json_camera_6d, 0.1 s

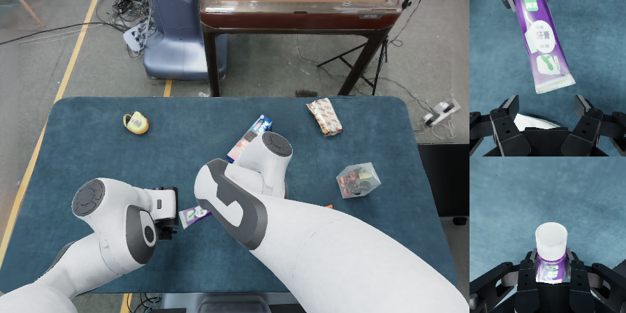R -45 138 762, -40 50 77, 38 85 -36, 31. L -180 175 752, 24 32 92, 10 93 -35, 70. Camera 874, 0 -39 -92
{"right": {"position": [-0.045, 0.138, 0.762], "rotation": [0.835, -0.152, 0.529, 0.381, 0.853, -0.358], "gripper": 0.031}, "left": {"position": [-0.180, 0.175, 0.752], "rotation": [0.965, -0.177, -0.191, 0.102, 0.931, -0.350], "gripper": 0.070}}

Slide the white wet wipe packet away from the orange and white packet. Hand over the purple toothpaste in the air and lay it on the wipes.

{"right": {"position": [-0.077, 0.129, 0.765], "rotation": [0.832, -0.157, 0.531, 0.388, 0.851, -0.355], "gripper": 0.000}, "left": {"position": [-0.165, 0.162, 0.735], "rotation": [0.923, -0.320, -0.215, 0.233, 0.907, -0.350], "gripper": 0.070}}
